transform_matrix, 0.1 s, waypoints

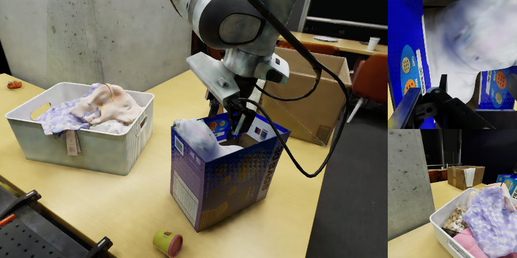R 662 -217 232, 8 23 -97, 41 88 25, 77. Camera 167 -445 558, 72 44 -53, 55 -83 5
matrix: -0.906 0.415 0.081 0.662 0.422 0.876 0.233 -0.217 0.025 0.245 -0.969 0.232; gripper: 0.077

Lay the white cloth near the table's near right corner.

matrix: -0.905 0.413 0.101 0.670 0.425 0.878 0.219 -0.209 0.002 0.241 -0.970 0.206
